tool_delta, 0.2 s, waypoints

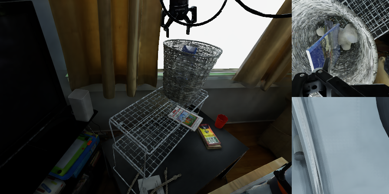R 149 159 653, 15 99 -1, -97 15 -17, 88. Camera 869, 4 61 79, 100 -6 0

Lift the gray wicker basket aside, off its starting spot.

R477518496500500500500
